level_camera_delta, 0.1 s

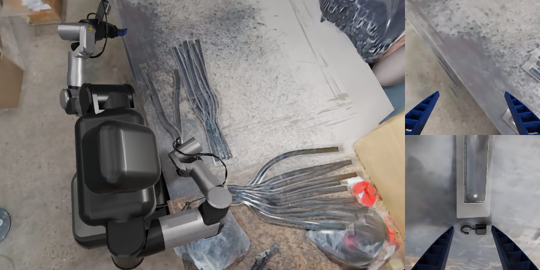R -51 1237 179, 4 100 -8, 86 0 50, 59. L -417 1041 843, 25 71 66, 93 1 -36, 102. Camera 1254, 0 96 28, 100 0 0

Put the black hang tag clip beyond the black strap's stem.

R501484502500500500501 L500500500500500500500
